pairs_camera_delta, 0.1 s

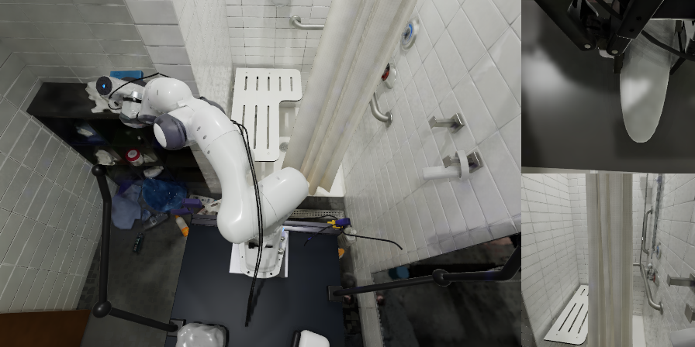R -562 -360 1227, 1 -13 99, -100 0 1, 42. Camera 1390, 0 -46 -89

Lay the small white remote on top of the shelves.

position x=-4 y=-1 z=+15 rotation rx=+1.2 ry=-0.5 rz=+0.3 grip=-40
